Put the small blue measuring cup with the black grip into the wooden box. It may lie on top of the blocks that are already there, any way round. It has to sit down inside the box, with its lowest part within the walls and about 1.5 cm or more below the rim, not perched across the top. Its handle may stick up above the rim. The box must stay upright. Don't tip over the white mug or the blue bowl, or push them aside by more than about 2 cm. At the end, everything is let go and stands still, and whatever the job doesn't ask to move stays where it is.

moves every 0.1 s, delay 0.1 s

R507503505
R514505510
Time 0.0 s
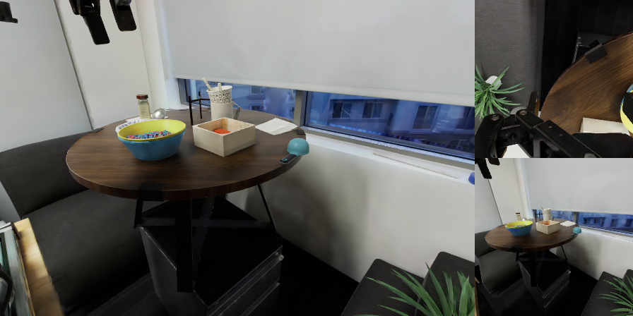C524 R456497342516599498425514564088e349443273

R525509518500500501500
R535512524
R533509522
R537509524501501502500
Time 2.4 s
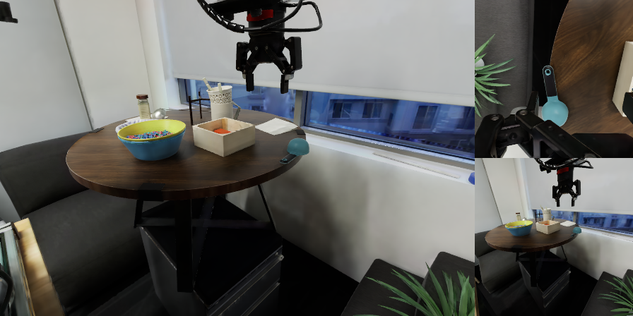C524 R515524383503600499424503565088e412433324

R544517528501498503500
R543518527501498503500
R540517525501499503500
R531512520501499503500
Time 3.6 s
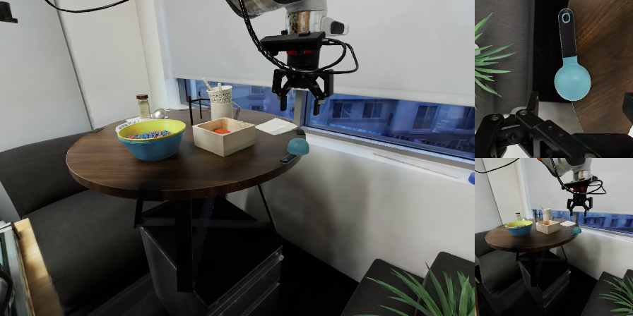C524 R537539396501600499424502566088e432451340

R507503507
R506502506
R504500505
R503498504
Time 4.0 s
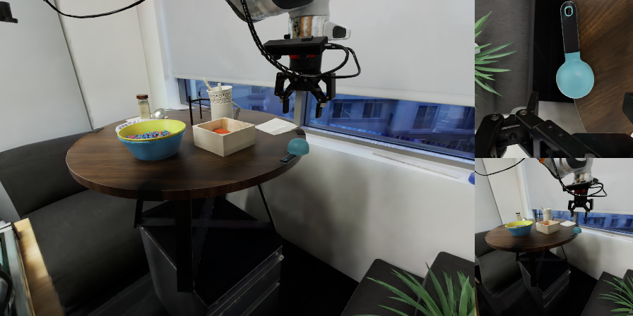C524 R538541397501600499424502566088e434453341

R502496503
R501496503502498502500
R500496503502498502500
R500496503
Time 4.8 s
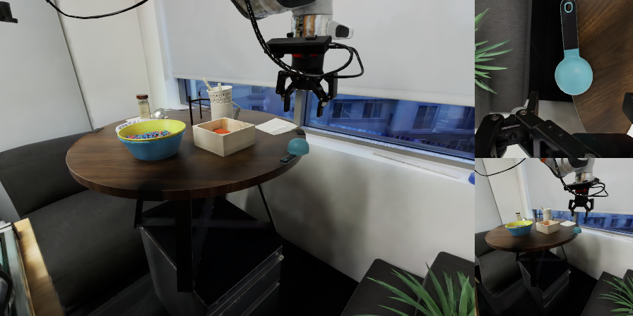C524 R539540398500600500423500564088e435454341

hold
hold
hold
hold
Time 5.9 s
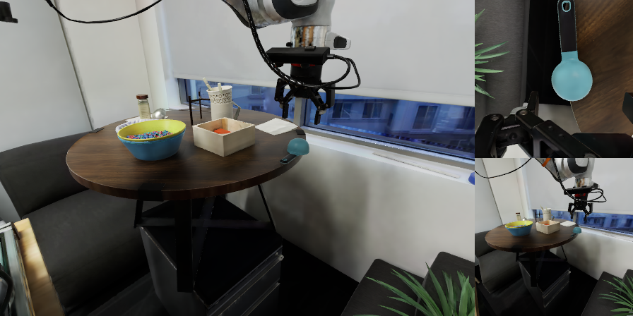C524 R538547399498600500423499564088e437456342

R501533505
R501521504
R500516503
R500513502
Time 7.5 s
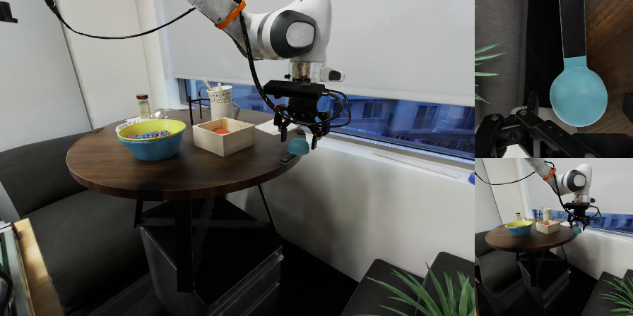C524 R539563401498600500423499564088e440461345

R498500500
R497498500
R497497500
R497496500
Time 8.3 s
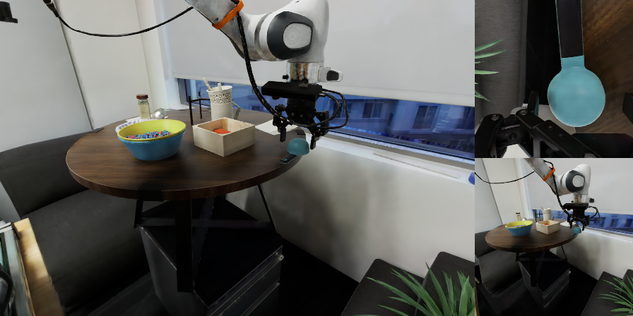C524 R538563401500600501423499564088e439460345

R501501499
hold
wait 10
R501501500499499500460
R501501500499499500460
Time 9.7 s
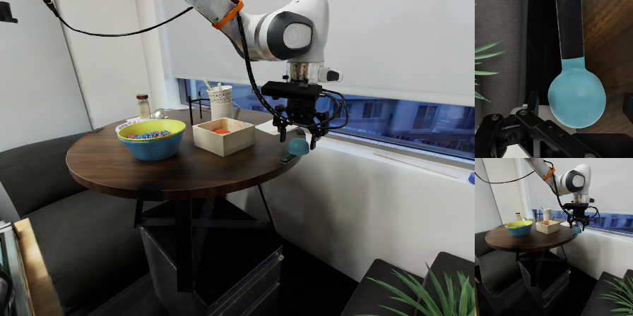C524 R538563401500600501423499564086e439460345

R501501500499499500460
R501501500499499500460
R501501500499499500460
R501501500499499500460
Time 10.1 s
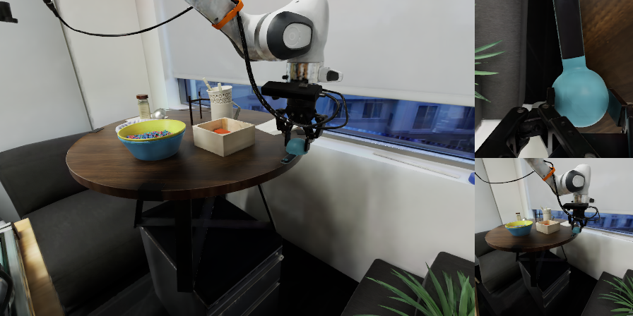C524 R538563401500600501423499564057e439460345

R501501500499500500460
R501501500499500500460
hold
hold
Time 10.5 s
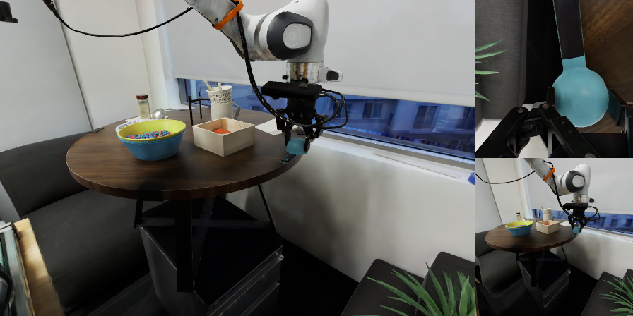C524 R538563401500600500423500564056e439460345

hold
hold
R499495498
R499490498
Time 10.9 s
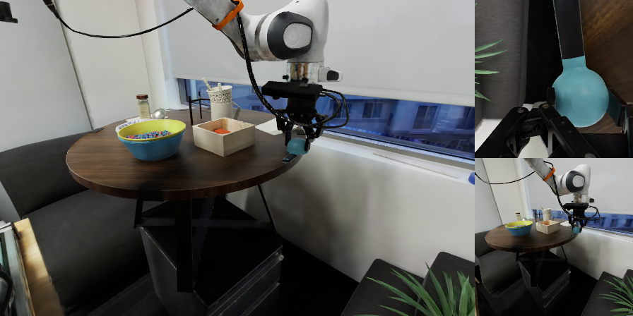C524 R539563401500600500423500564056e439460345

R498479499
R496469501
R489456503
R481446503
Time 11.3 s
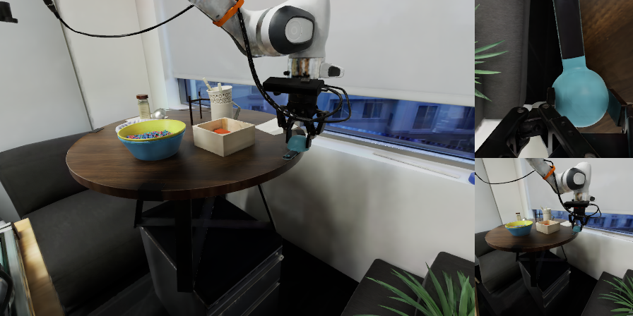C524 R539560401500600499423500564056e438460345

R465441506497501502490
R452441508495501504490
R445453509493501505490
R445465509492501505490
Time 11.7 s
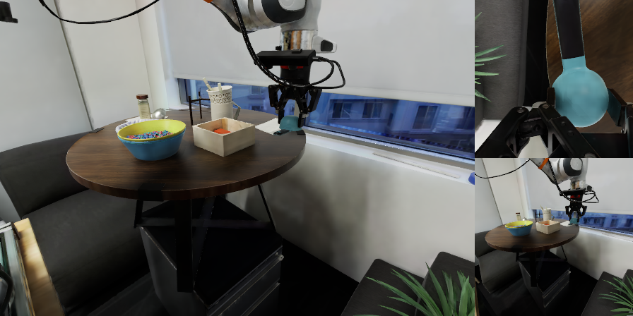C524 R531545404497600496423501564056e434455344

R448477507492501505490
R449486506492501505490
R448490506492501505490
R448492506493501505490
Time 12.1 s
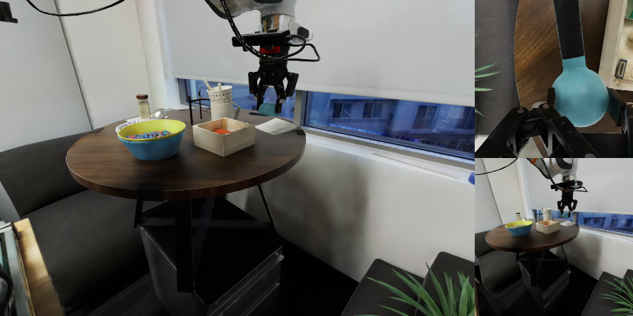C524 R517538408492599486423502564056e428451346

R446492506493500505490
R446493506494500505490
R449493505495500504490
R459494502496501503490
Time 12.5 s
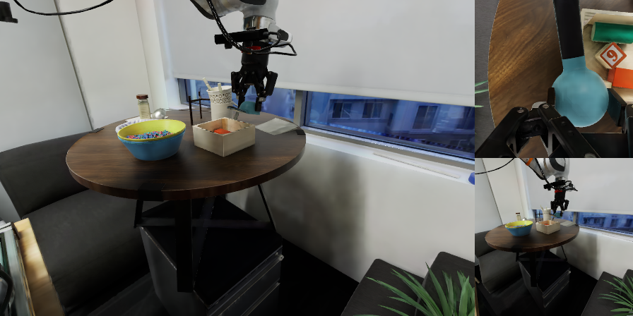C524 R503538412487597478423504563056e425450348

R465497500498501502490
R469499499
R471501498
R473500498500500501490
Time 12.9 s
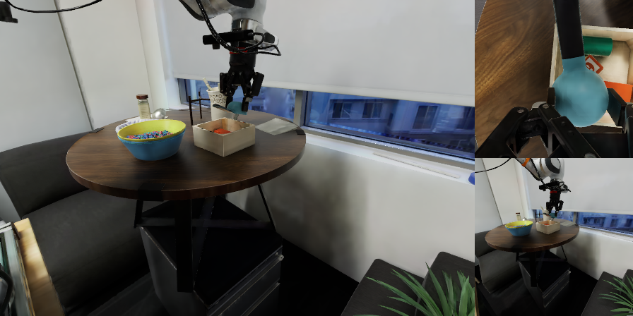C524 R495539414485596475423504563056e422449349

R476500499
R479499500
R481499500
R482499500
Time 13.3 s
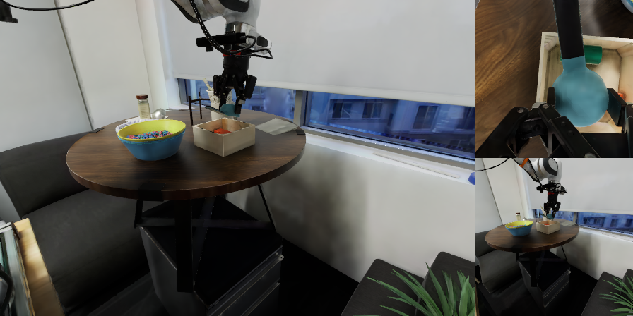C524 R491540414483595473423504563056e421448349

R483499500
R485498500
R488498500
R490497500
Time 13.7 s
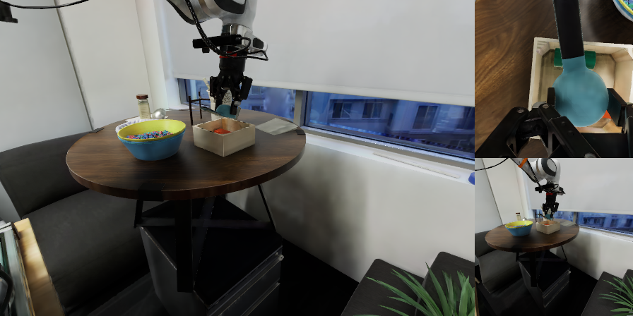C524 R488541414483595472423504563056e420448348

R492497500
R492497500503500499490
R493497501503500499490
R493497501503500499490
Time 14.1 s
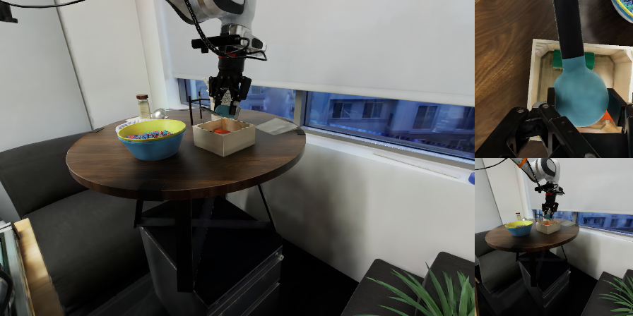C524 R487541414483595472423504563056e420447348

R493497500
R494499498
R496501497
R499502497
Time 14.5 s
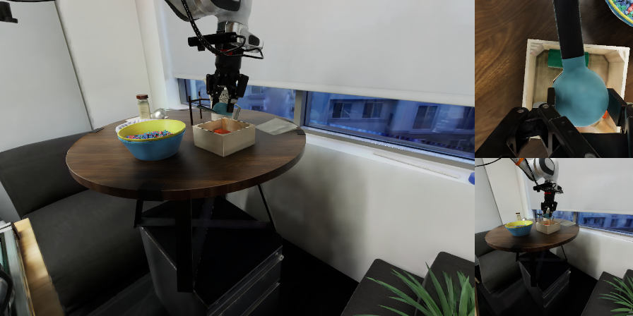C524 R486539415484595475423504563056e418445347

R501503498
R502502499
R502501501
R502500502
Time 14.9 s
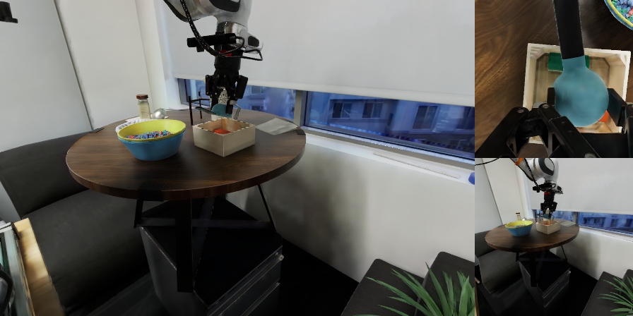C524 R485540414484595475423503564056e418445346

R501500502
R501500502
R502500502
R502500502
R502500502
R502500502
R502500501
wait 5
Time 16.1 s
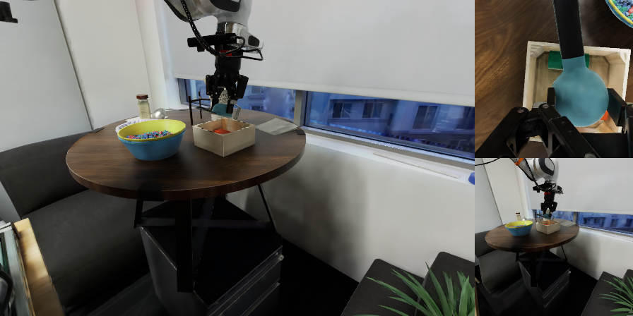C524 R486540414484595475423503563056e418445346

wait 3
R500505500
R501511501499500499490
R501517502
R502521502
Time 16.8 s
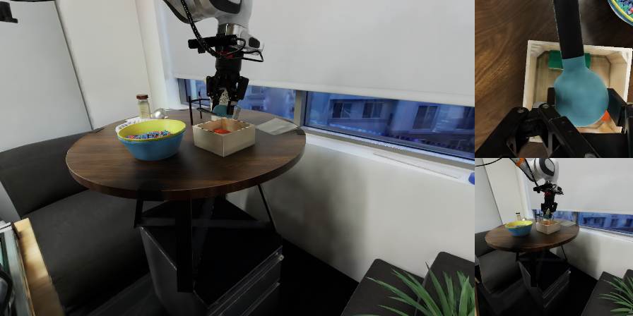C524 R486541414484595475423504563056e419445346

R501517503
R501516503500500498490
R500514502
R499513502
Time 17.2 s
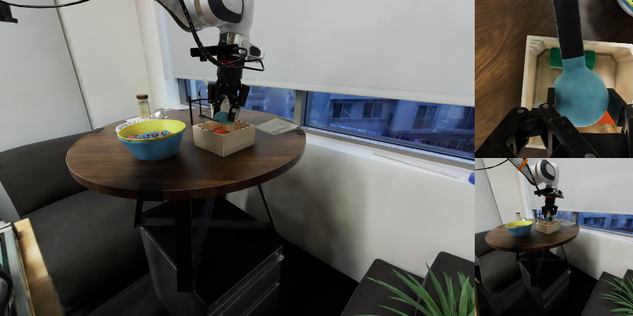C524 R486546414484595473423504563056e420447348

R498510502
R497511501
R497511501
R497512501
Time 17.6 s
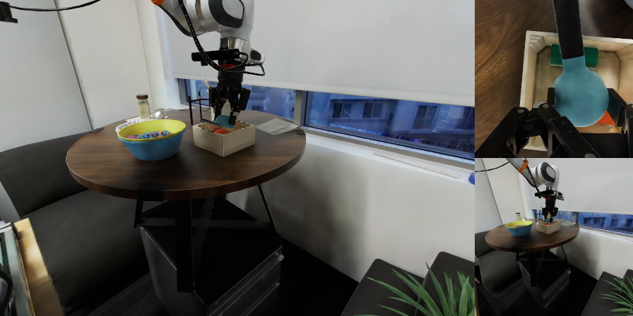C524 R487548415484595473422505563056e421448349

R497513501
R497511501
R496508500
R496505500
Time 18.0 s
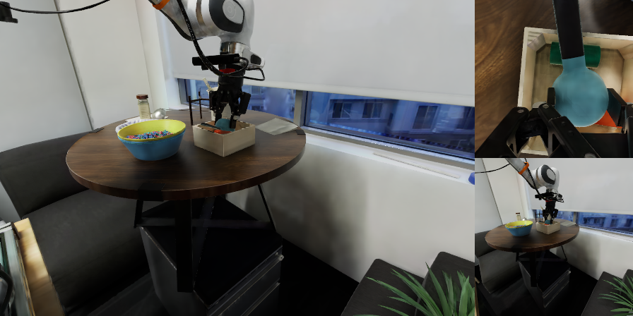C524 R487551415484595473422505563056e421449349

R496503500
R496502501
R496502501
R496502500
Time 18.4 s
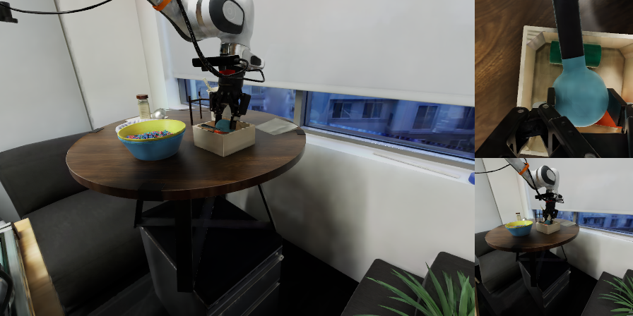C524 R487552415484595473422505563056e421449350

R496500499
R497499498
R497499498
R498499498
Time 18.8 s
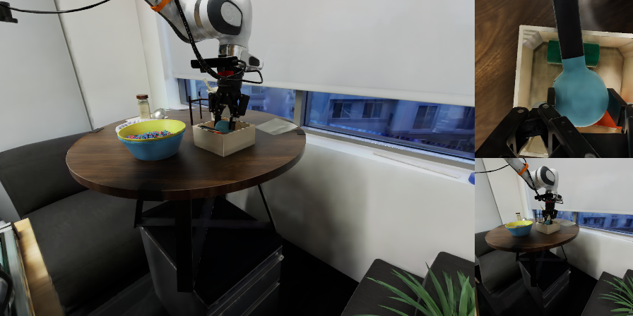C524 R487552415485595474423506563056e420448349

R499499499
hold
hold
hold
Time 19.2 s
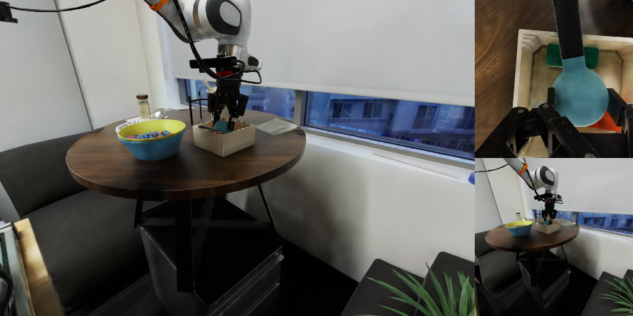C524 R486552415485595474423505563056e420448349

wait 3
R501499500500500500514
R501499500500500500513
R501499500500500500513
R501500500500500500508
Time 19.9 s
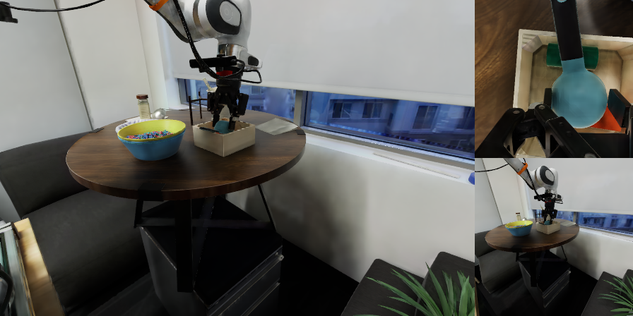C524 R486552415485595474423505563066e420448349

hold
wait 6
R501494500
R501488500
R501476500
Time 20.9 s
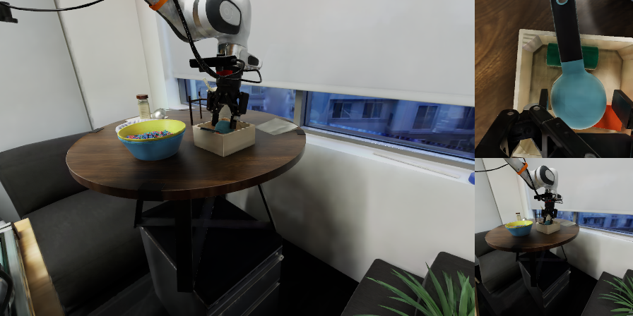C524 R486552415486595474423506563070e420448349

R500464499
R498451498
R497443497
R497442497
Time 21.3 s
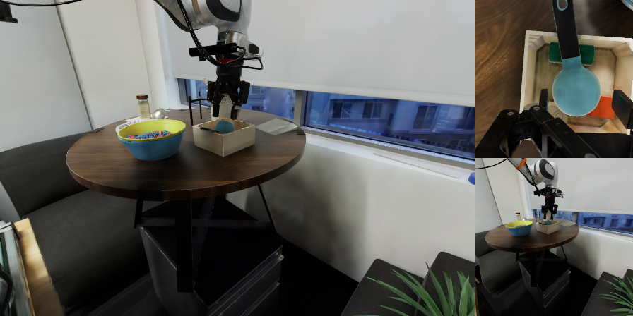C524 R487543416487596475423506563070e419446347

R497445497
R497463497
R497480497
R497493497498499502500
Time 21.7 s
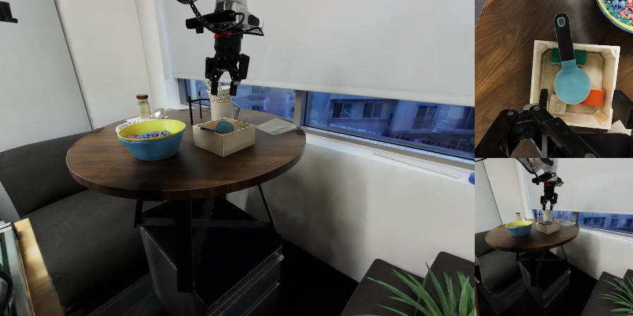C524 R487529416487596475423506564070e417444345

R497499497498499502500
R497500497498499502500
R497500497498499502500
R498500498
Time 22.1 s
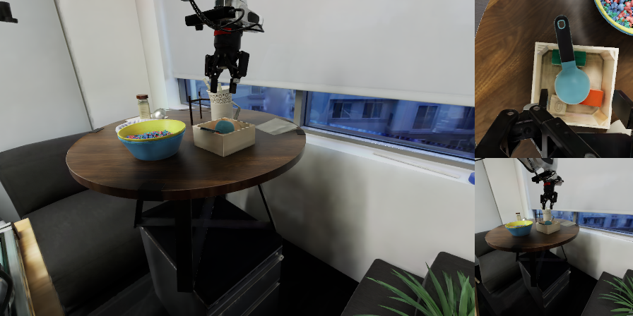C524 R487527415487596475423506564070e417444345

hold
hold
R501500502
R501500502
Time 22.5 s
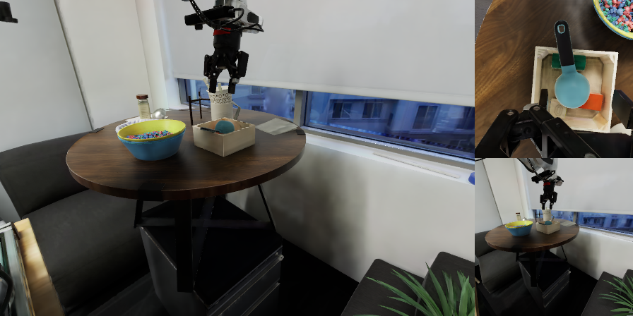C524 R486527414486595474423506564070e417444345

hold
hold
hold
hold
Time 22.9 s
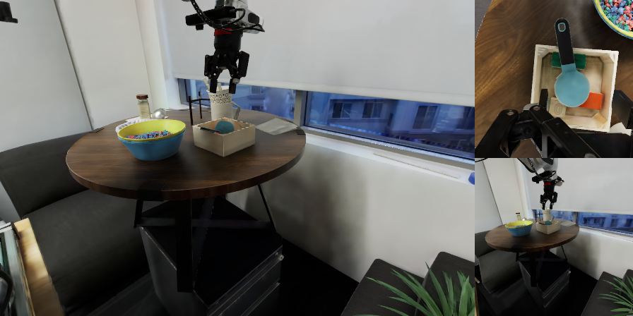C524 R486527415486595474423506563070e417444345

hold
hold
hold
hold
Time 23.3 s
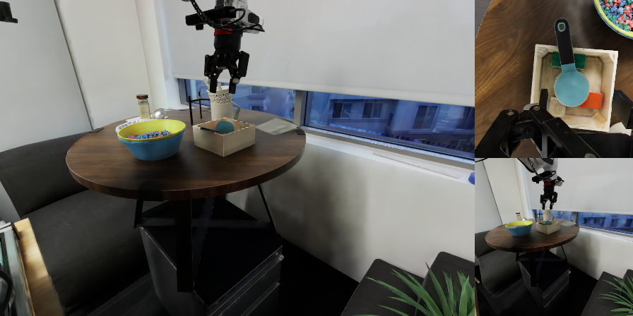C524 R486527415486595474422506563070e417444345

hold
hold
hold
hold
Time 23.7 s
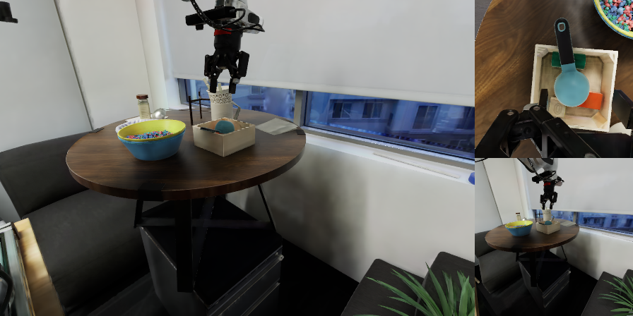C524 R486527415486595474422506563070e417444345

hold
hold
hold
hold
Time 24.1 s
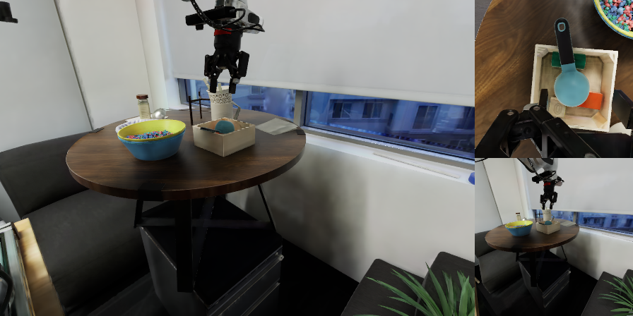C524 R486527415486595474422506563070e417444345

done
